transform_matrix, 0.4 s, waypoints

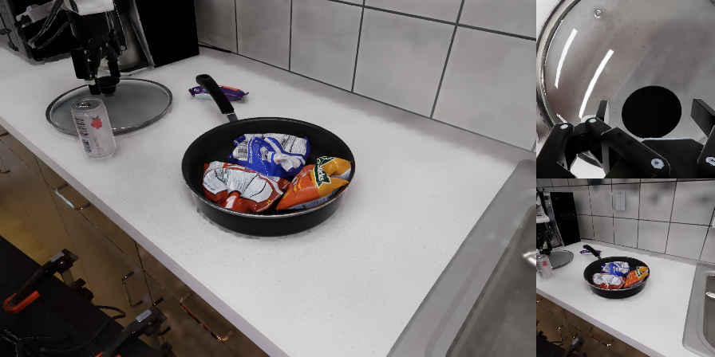R 533 336 55, 0 0 -100, 91 41 0, 87. Camera 37 -425 423, 67 44 -60, 55 -83 0
matrix: -0.409 0.913 -0.002 0.533 0.913 0.409 -0.004 0.336 -0.002 -0.004 -1.000 0.055; gripper: 0.087

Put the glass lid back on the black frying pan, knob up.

matrix: -0.409 0.913 -0.003 0.533 0.913 0.409 -0.004 0.335 -0.002 -0.004 -1.000 0.055; gripper: 0.044
